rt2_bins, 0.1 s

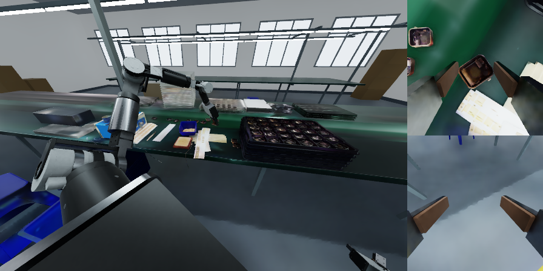R 711 -447 -342, 76 4 -65, 3 -100 -2, 74. L 764 466 50, 37 -20 -91, -47 -88 0, 50. Base. Head 40 33. Camera 114 36 437, 64 54 -55, 64 -77 0

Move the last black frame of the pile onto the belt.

0 128 128 128 128 128 128 0 140 146 128 128 128 128 167 128 128 128 128 128
